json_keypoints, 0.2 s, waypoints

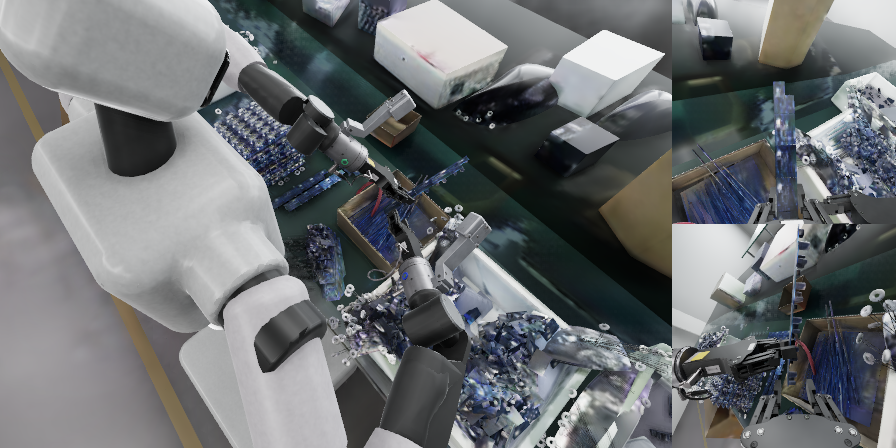R 337 -144 187, 56 74 -37, 31 -60 -74, 31. L 388 -113 197, 45 -63 -63, -55 -75 36, 26. Camera -14 -338 807, 34 38 -86, 75 -66 0
{"right": {"points": [270.0, -233.0, 231.5, 329.3, -128.6, 206.2, 345.0, -159.0, 168.7]}, "left": {"points": [333.6, -37.5, 272.2, 375.3, -130.5, 204.8, 400.6, -96.0, 188.4]}}

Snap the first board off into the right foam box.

{"right": {"points": [273.6, -228.3, 229.6, 333.5, -124.4, 204.1, 348.7, -154.3, 167.1]}, "left": {"points": [335.7, -42.0, 273.7, 384.7, -127.2, 204.1, 395.9, -112.4, 196.8]}}
